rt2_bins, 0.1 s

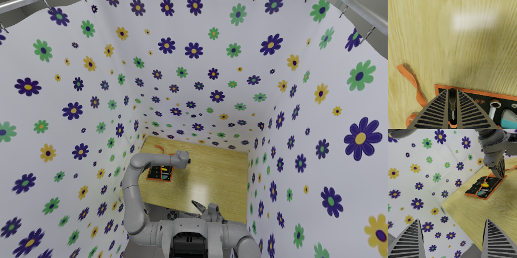R 169 31 185, 40 87 -30, 65 -50 -57, 119. L 543 168 43, 27 29 -92, -96 9 -26, 13. Camera -62 -25 1293, 62 2 -79, 3 -100 -1

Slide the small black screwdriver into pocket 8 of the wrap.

0 128 128 128 128 128 128 2 127 133 124 128 129 128 231
